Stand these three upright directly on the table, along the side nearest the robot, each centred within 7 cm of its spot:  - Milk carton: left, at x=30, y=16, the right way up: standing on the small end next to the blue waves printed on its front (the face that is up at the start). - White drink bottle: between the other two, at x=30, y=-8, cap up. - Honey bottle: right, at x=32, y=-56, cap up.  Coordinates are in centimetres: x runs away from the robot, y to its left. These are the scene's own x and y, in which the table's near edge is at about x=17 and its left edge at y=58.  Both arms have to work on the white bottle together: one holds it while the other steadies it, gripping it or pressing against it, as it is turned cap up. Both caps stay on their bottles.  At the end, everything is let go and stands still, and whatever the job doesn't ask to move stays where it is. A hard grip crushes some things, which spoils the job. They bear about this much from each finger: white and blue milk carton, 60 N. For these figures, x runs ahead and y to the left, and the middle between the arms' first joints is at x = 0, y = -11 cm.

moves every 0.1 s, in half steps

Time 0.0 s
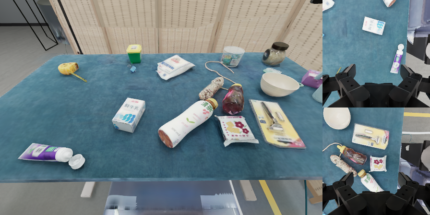C545 R565508307502600500501500400085e563422190 L443506313503600503497503400085e437422194

R499510504499494503493 L505510503498494501500
R499518511497490505493 L510520503499488503500
R499540523495482510495 L522540509497476505500
R500552532493474511500 L530552513496468506500
R500560538492472513500 L534562514494466506500
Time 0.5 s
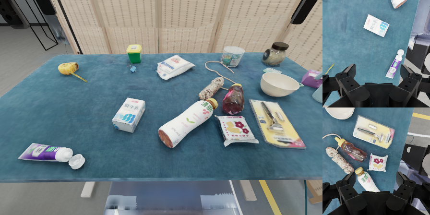C545 R565517311496600495518496402078e565419199 L447514315500600500516500401085e439420199

R498558539492472513500 L535562516494466506500
R498534526497484510500 L520538510497480503500
R499534523496486508500 L523540511499482503500
R498540526496480508500 L525546513497476503500
R500550530494482508500 L531556511496478506500
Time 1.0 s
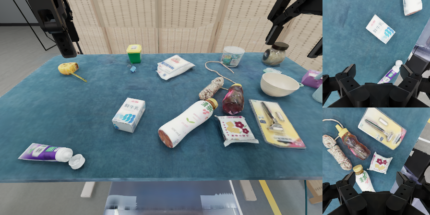C545 R565529318490599489536493407078e567415217 L454527317496600495538497407085e443416211

R501552535496484508500 L530556515497480505500
R498546530497484510500 L528550514499478504500
R500552532494484508500 L532558512497478503500
R500558536494482508500 L535564516495476504500
R498556539495480510500 L532560519496474506500
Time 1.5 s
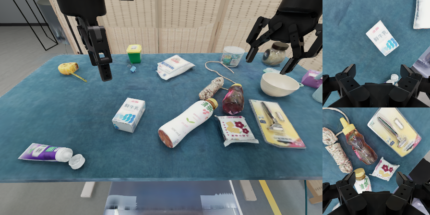C545 R565543326485597482551492414078e566415238 L462542320494599491557496418085e445414228

R500546532497482510500 L529552516497478505500
R502550531495480510500 L530552513497474505500
R498550532495476510500 L527552512496470506500
R498538526494484508500 L521540512496480506500
R501530521494484508500 L519534513497482505500
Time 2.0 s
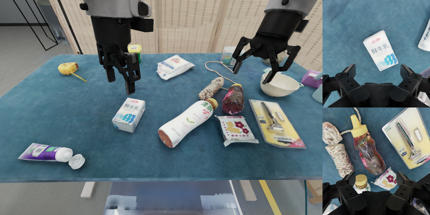C545 R565555333481595475566493425078e564420257 L469554322492599486574496432085e446416246

R499522517495480510500 L514526510497476505500
R502528518494482508500 L517530507497478503500
R502530518494484508500 L515528508497480503500
R498518513494484508500 L509520508497480505500
R499512511496486508500 L508516506497482505500
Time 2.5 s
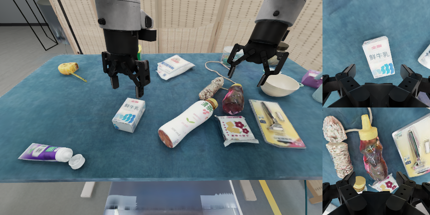C545 R565561336479592468577496437078e564425266 L473560323492598482586498448085e446418254

R501512508497488505500 L508514506497486503500
R500512506496484508500 L507512502497482503500
R501512508493478511500 L507512502496474506500
R501510510492480509500 L507512502496476506500
R502508506494484506500 L506508504497482503500
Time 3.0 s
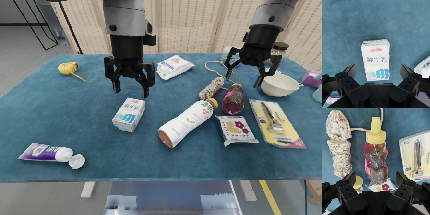C545 R565564338478589460587499450078e564429273 L475563324492597477594500465085e445420260

R501504502496486506500 L503506503497484503500
R501502502497492503500 L503502501496490501500
R503502503 L504502501
hold
hold
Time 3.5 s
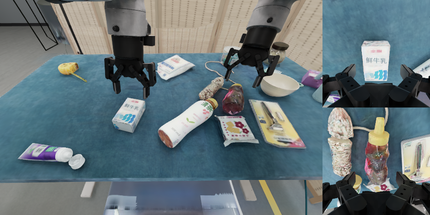C545 R565564338478588458589500454078e564431275 L475564324492597475596500471085e445421262

hold
R499510496500500500507 L498514501
R495522491500500500507 L498526501
R492546482502500499505 L497550503
R489560479 L496562506503502501500
R489556479 L496560506
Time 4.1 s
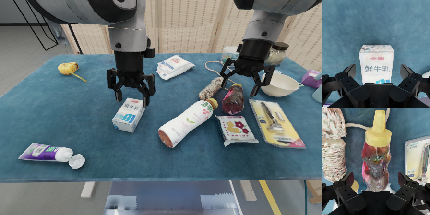C545 R563573334479588458589500455085e564432277 L474574324493597475595500470085e445424269

R488544483 L498550507
R490528491 L500532506
R493522492 L501524504
R497512497500500500460 L501512502501500502460
R499506498501500502460 L499506503501500502460
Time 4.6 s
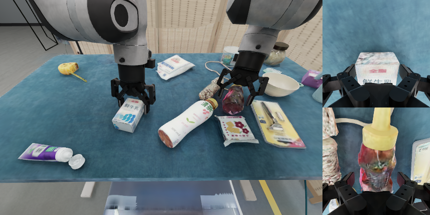C545 R562579332479588458589500455076e563434279 L474581324492597475595500470078e446428275

R498502501501500502460 L499502504500500500460
R500502500500500500460 L501502502500500500460
R500502500500500500460 L500502500500500500460
R500504500500500500460 L500502500500500500460
R500488500502500499460 L500486500502500499460
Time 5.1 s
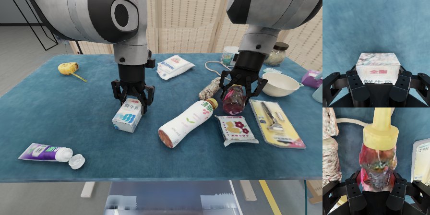C545 R562579332478588458589500455056e563433278 L474581325492597475595500470060e445428274

R500472500502500499460 L500470500502500499460
R509446495504504492490 L494448496506504492490
R517428488506508485490 L487440492508510487490
R527434480513510477490 L477454487514514478490
R530446477516512471490 L476470485519518475490
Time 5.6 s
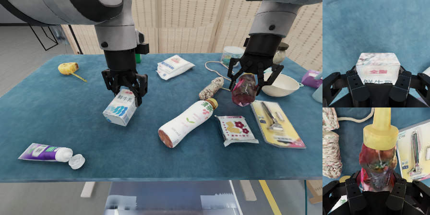C545 R566566330487593465586493449056e563425266 L471570324501599484592493462060e444421262

R534458476517512469490 L477480482520518472490
R537456477516514471490 L476476481520518472490
R541458478518514471490 L476472485520518472490
R542464473517514469490 L473474484520518472490
R543474473517514469490 L471476482520520472490
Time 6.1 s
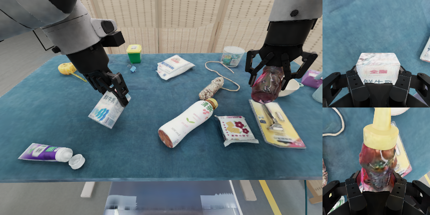C545 R576556324509597480574480436056e565417248 L464565319524597499580480444060e444416247

R546478474518514471490 L468478481520520472490
R554484471518514471490 L466476480520518472490
R555488469517512469490 L463478479520518472490
R555496469517512469490 L461480479520518472490
R555500469517514469490 L459482480520520472490
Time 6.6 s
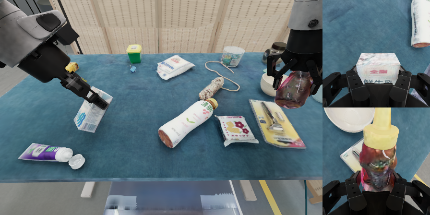C545 R589554316534594491559472424056e567415237 L455560314547588509563473427060e442415239

R556502471518514471490 L462484481520520472490
R552504472519514470490 L466486480520518472490
R547508476519512470490 L469490483520518472490
R543514477517512469490 L470494485518518473490
R538518483517514469490 L470498487518520473490
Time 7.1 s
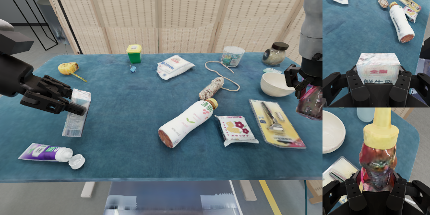C545 R601557309557582498540471413056e568415236 L447558309569571513542475413060e435415242

R537520485517514469490 L473498490518520473490
R532522487517514469490 L477500489518520473490
R530520488517514469490 L480502490518520473490
R516510497511506482490 L488500496511512483490
R515508499511506482490 L490500497511510483490
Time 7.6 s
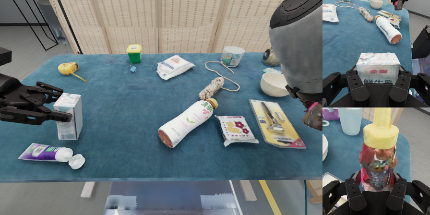C545 R608562305574568501524474406056e566417249 L442558306584553511524482405060e424420255

R518506498514510478490 L494498496515514482490
R516510497510508480490 L489500493511512482490
R504512501511508483490 L484504497509512484490
R513500502513508481490 L495496497511514483490
R512504498511508477490 L495498497511512482490
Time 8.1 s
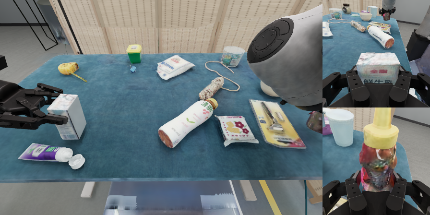C545 R611565304584554500513481403056e564421258 L441559305592539505510490401060e416425263

R506510498513510477490 L492504494514514478490
R509506501514512474490 L494498496517518475490
R504502501509508482490 L494498500511512483490
R503502501508506485490 L494500502507508489490
R504496501508506487490 L499494498509508489490
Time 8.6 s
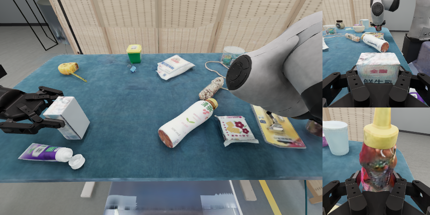C545 R613566303592540498503489401056e560427269 L439559305597525499499500400060e409432271

R502498499505504490490 L499496498505508490490
hold
R503492501 L500494500
R503492501 L502492499
R503494501 L501494497
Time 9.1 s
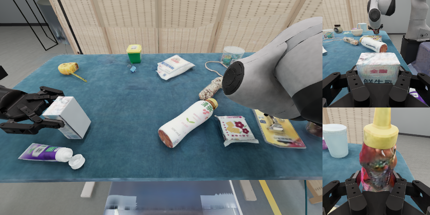C545 R613567303593537497501490401056e559428272 L439559305597522497497501400060e407434273

R501496502
hold
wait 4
R500506500 L500506500
R500512500 L500512500
R500522500 L500522500
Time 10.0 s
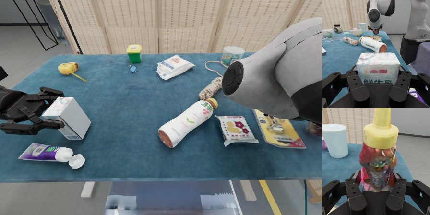C545 R613568303593537497501490401056e559429273 L439560304597522497496501400060e407434273

R500526500 L501528502
R501522502 L501524504
R501516502 L499516504
R499510503500500500529 L499510504500498500525
R499508503500500500529 L499508504500498500525
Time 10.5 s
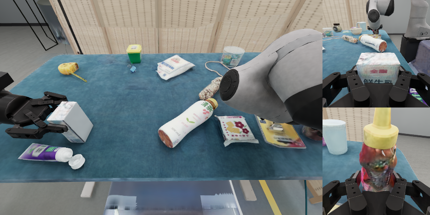C545 R613571303593536497501490401060e559432276 L439564304598522497497501400063e405437275

R498508501500500500529 L499508503500498500525
R499506498500500500521 L499508503500500500519
R485496499500500500512 L492490503500500500510
R468486500 L486472503
R442472505499504504500 L481444500497500503500
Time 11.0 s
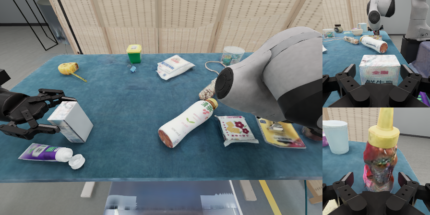C545 R609569304593537496500490401085e558431275 L438560305598522497497501400085e406435274

R432462506498508507500 L478430497494502506500
R444466515494516515500 L501448497485508511500
R460474520490522520500 L523474499476514517500
R475484525489528525500 L542496500473518520500
R475484527490528527500 L543496502472516522500
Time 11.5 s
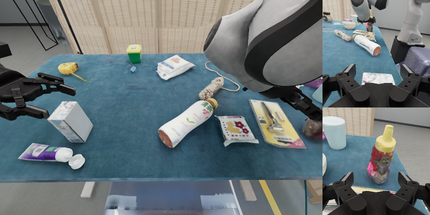C545 R597561308584550478485482403085e558425266 L441551305593532483488482402085e416427267

R470482525490528527500 L536492500472514522500
R469480527490528527500 L535492499472516522500
R468478530487528525500 L540496499472516522500
R467478532487528525500 L541496503472516522500
R464478536489528525500 L543496502472514524500
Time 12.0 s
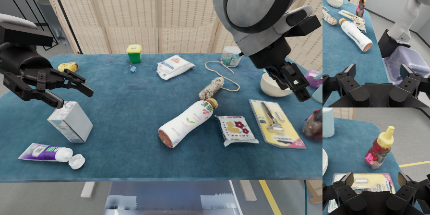C545 R588555316561564453467467412085e561425266 L452549305581542460482454413085e425424266

R464476538490528527500 L546498504475514525500
R463474540490528527500 L552500504478512529500
R462472543487528525500 L554502505481510530500
R458470546487528525500 L558504503483510531500
R457468548489528525500 L561504505483510531500
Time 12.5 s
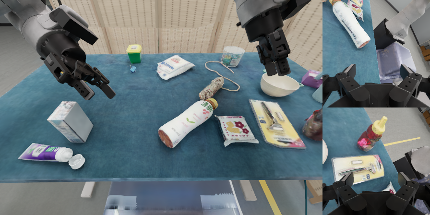C545 R578546326530570435456450426085e563429273 L466549306564552444488434426085e433423267

R477482531494518513500 L535504503489506518500
R478482529494516513500 L538506506492506520500
R465482533491522518500 L544512504491504529500
R476480534492518515500 L548508505495508523500
R484480533492516515500 L553506505495506523500
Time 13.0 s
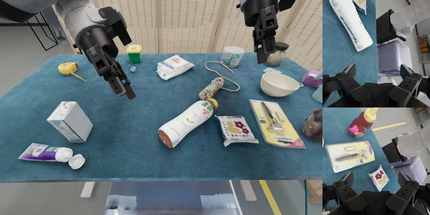C545 R571540333508568427453438437085e566435280 L479550307549559436498427431085e440424268

R472484529493520517500 L541510507493502528500
R474482530494520515500 L542512507495506523500
R483482531492520515500 L559510505496506525500
R474484528490524520500 L549514507496502531500
R481488525492518513500 L539510508497504522500
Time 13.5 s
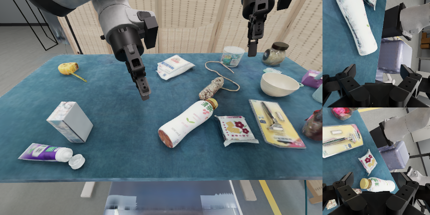C545 R563534340483562423454426451085e570441286 L491552308532566432514426434085e446425271

R486486526494518513500 L551510506499504523500
R473484526491522518500 L543514509500502532500
R472480535489530525500 L560518509507504538500
R484484533489530525500 L570518506508502537500
R480486528489530525500 L549522507512498536500
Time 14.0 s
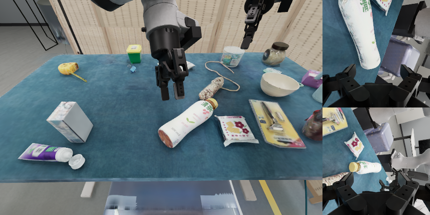C545 R557529347455550426461414466085e576448291 L505556309510575434534436431085e454429273

R477484525489528523500 L539520510514498535500
R481488524487528523500 L544520511518498534500
R486492522489528523500 L544518506519498532500
R492498513492518513500 L521512506513500519500
R493498511493518511500 L515510506514498516500
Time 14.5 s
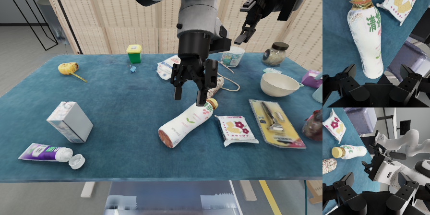C545 R553525352432532434473406481085e583453292 L515560311491583446549456425085e462431273

R487496511492520515500 L513512508517494520500
R493500511492520513500 L520510504517498518500
R500504506492518513500 L519508500518498515500
R492502509492518513500 L510510509519494513500
R492502507492518513500 L508510506519494513500
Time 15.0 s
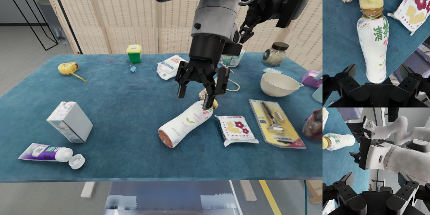C545 R550523354418518445485402491085e587453291 L519562312481589459557476422085e466430270

R501506504494512506500 L508504497511498509500
R497504505493516511500 L505504503518496509500
R494502508491522518500 L504506507525492513500
R497506505492520513500 L506506500523496511500
R501506502494514508500 L507504496516496509500
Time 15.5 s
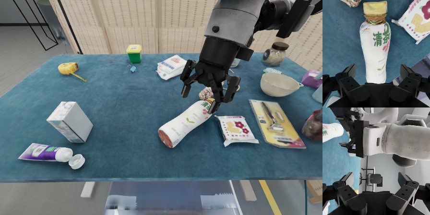C545 R550522355410504457497400497085e590453290 L522563312474593472562494422085e468429267

R494502506494512508500 L500504506515494508500
R496506501494510506500 L498502507512498504500
R504512499 L501502497
R503506501
R499506503 L495502504
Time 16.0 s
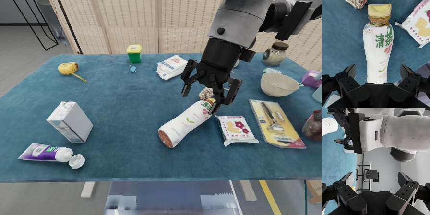C545 R549521355408500461501400499085e591452289 L522563313473593477564500423085e469429265

R501510502
R504508499
hold
hold
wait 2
L497510497
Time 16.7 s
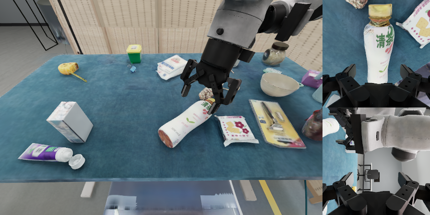C545 R550522355408500461500400500085e591453289 L521563313472594478563500423085e469429266

L494522494
L487544487
L485558486
L485556488
L490544491
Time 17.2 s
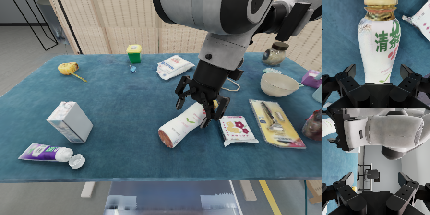C545 R550522355408500461500400500085e591453289 L518575310473594478563500422085e471431268

L494526494
L496520495
L497512499500500500460
L500508500500500500460
L500504500500500500460
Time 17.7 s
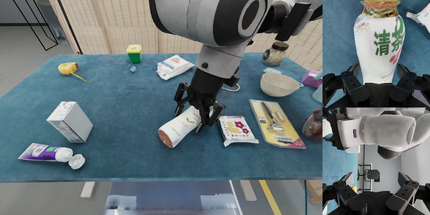C545 R550522355408500461500400500085e591453289 L517578309473594478563500422068e472433269

L500502500500500500460
L500502500500500500460
L501502502500500500460
L501486502498500501460
L500470500498500501460
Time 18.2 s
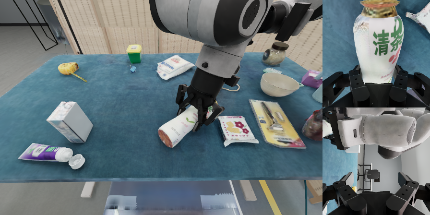C545 R550522355408500461500400500085e591453289 L517577309472593478563500422053e471432269

L499448503495496491460
L497432503492492482490
L489442506487488473490
L487460504483486470490
L493468504482484466490
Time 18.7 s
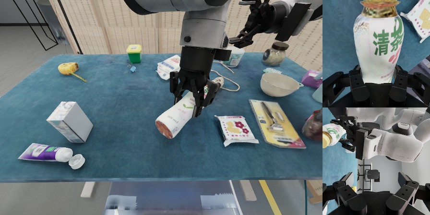C545 R550522355408500461500400500085e591453289 L515566311493594467568480430053e462426265

L493464504482484466490
R493502498 L494456506482486466490
R488504496 L494456506482486466490
R475512489 L492456509484486465490
R466518486 L488456508484486465490
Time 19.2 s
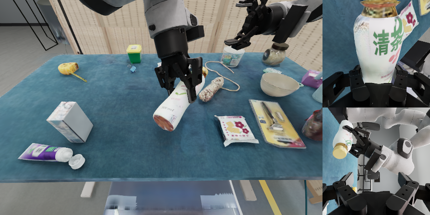C545 R546524354408500461500400500085e590452289 L512557313526586455566451444053e454423264

R454522482 L487454511482486466490
R449524479 L489452512482486466490
R448524478 L490454514484486465490
R449524479 L492456513484484465490
R449524481 L493462511484484465490
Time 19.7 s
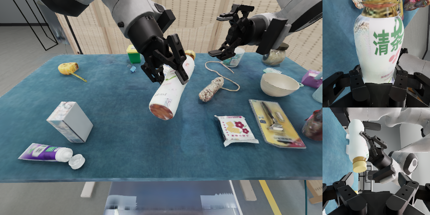C545 R533530348408500461500400500085e585449289 L507548316555567450555426462053e447423266

R449524481 L494466513484486465490
R451522481502500499500 L496470512484486465490
R456520481 L498472511484486465490
R473510490 L500480506490492478490
R478510493 L502482506490492478490
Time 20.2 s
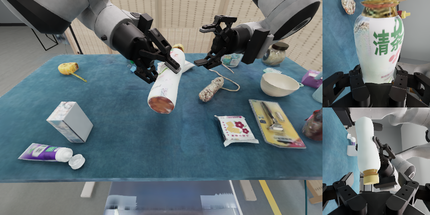C545 R523535344408501461499400499085e582448289 L505544318575544450538410477053e442426272

R481510494 L506476506490490476490
R477512493 L501478508490490476490
R479510494 L496486508490492478490
R484506497 L506480506490492478490
R486506496 L504482505490492478490
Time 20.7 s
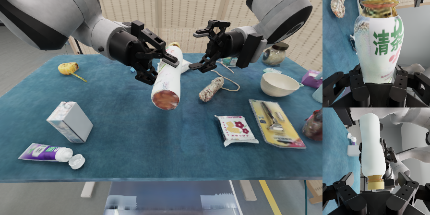C545 R519537342408501461499400499085e580448290 L505542319585526454523403488053e439430278

R488506496 L500486506493494485490
R489504498 L502482506491492480490
R489504498 L504482507489490474490
R489504498 L501486504489490474490
R491504499 L498488507493492479490
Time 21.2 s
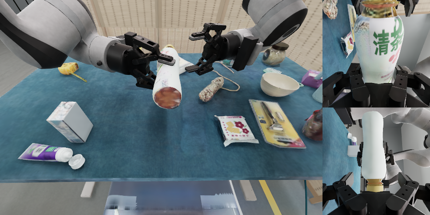C545 R516539341408501461499400499085e579448290 L504541319591508459507400497053e436435284

R494502500 L503480508494492481490
L504482505496496487490
L503490503498498494490
L504486505
L504486505
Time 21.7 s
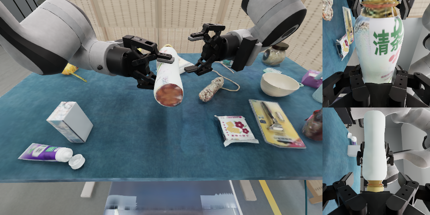C545 R515539341408501461499400499085e579448290 L504540320592502462502400500053e435436286

L503488503
L503488503
L503490503
L501494502
hold
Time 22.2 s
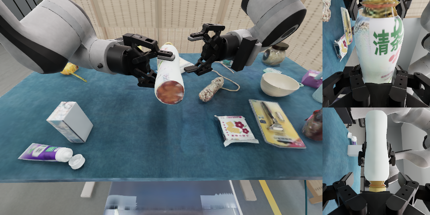C545 R515539341408501461499400499085e579447290 L505539320592501462501400500053e435436285

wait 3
R490500495
R480500492
R460500482499498503500
R446500478
R449502479
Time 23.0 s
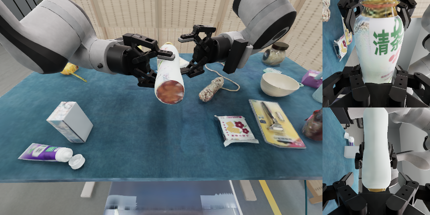C545 R507539337408499460501400500085e576447290 L505539320592500462500400500053e434436285

R461500484
R477498489
R482500491
R488502496500502500460
R493500498500502500460
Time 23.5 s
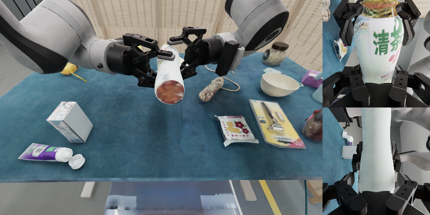C545 R501539335408499460501400500077e574445289 L505539320592500462500400500053e434436285

R500500500500500500460
R502500499500500500460
R500500500500500500460
R499502498502500499460
R499500496506500498460 L499498498506502498490
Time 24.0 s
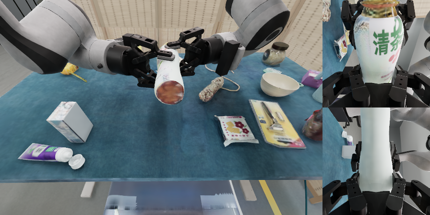C545 R501538335408500461501400499053e574444288 L505539320592501462500400499053e435436285

R498500494510500499460 L499498496510502499490
R496494489523500499460 L499500490523502499490
R495492485532498500490 L497502486532500500490
R495490479535500499490 L496500482535500499490
R493490479537500498490 L497502484537500498490
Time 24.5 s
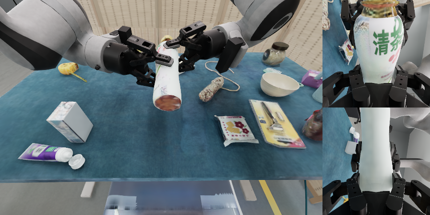C545 R500536332408510462500403474053e572437282 L504540318592509463499403475054e435432281

R495492479537500498490 L497504484537500498490
R494492477537500498490 L497504484537500498490
R494494475537502498490 L497504484537500498490
R494494475537502498490 L497504484537500498490
R494494475537502498490 L496502487537500498490
